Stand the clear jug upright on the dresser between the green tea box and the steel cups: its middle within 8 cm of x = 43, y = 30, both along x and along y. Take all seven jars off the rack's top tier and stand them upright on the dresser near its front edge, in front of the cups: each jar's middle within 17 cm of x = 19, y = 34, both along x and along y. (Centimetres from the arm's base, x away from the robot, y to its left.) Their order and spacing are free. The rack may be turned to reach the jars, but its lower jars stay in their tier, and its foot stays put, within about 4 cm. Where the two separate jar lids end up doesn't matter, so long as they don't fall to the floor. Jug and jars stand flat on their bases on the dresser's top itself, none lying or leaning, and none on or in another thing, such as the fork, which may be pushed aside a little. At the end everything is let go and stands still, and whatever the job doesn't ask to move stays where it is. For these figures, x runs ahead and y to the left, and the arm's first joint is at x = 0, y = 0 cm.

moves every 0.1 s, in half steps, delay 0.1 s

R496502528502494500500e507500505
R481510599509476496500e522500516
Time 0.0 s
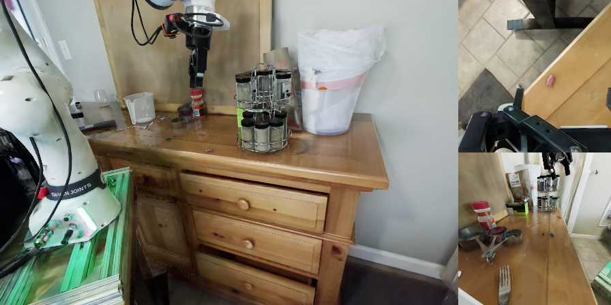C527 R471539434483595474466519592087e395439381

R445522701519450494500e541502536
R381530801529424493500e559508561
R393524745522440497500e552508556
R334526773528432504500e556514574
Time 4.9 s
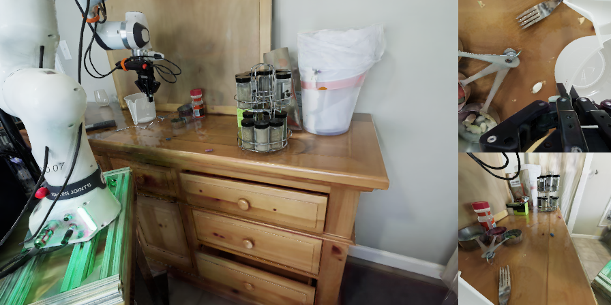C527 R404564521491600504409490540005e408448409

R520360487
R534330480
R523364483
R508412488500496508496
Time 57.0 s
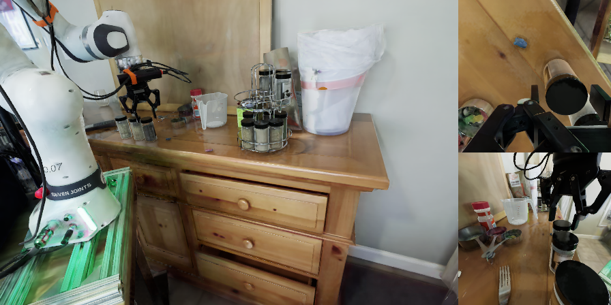C527 R417566462500600501412501452059e378442364

R498430502
R497462497
R496486493
R496494493
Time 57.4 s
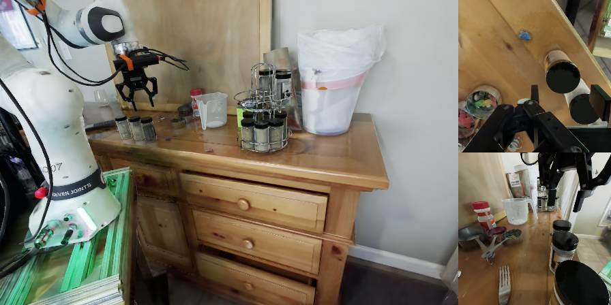C527 R417557464502600502412502452059e376444360

R497496495495502503500
R500496498
R498496500
R500496502
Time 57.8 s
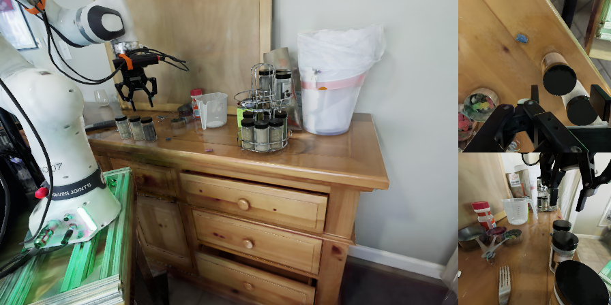C527 R417557462500600500412501453059e376444360

hold
hold
hold
hold
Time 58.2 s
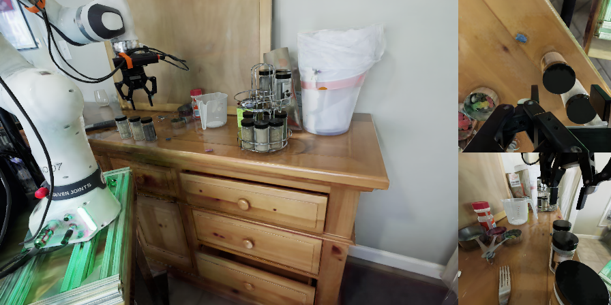C527 R416556463500600500412500453059e376444360

hold
hold
hold
hold
hold
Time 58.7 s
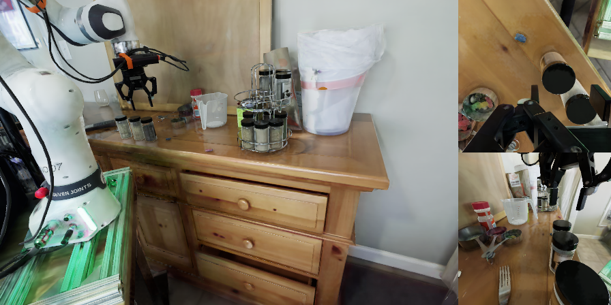C527 R416557463500600500412500453059e376443361

hold
R510496506e503498503
R527480521502502502500e512494516
R558458540503506503500e525488537
R601436559504510507500e544482560
R650416567504514509500e566478582
R701406563502516510500e587476597
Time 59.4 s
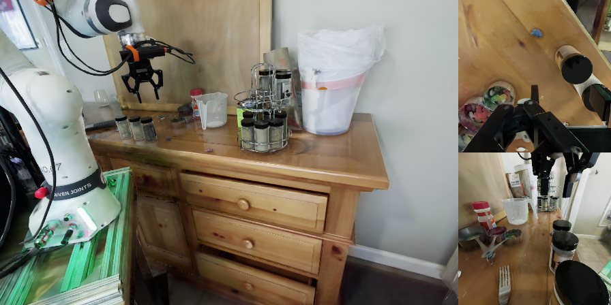C527 R425550468499600503410500457059e379442364

R748404547502520510500e610480604
R688436532500512508500e590486582
R709440508499514506500e602494580
R735440478497518503500e612500571
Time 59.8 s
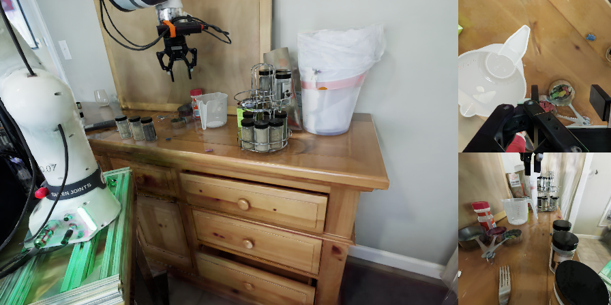C527 R458536473497600506405499468059e391440375

R776430440496522499500e623508565
R708448449496516501500e597508548
R705456427494516501500e600514543
R693462411492516500500e598520535
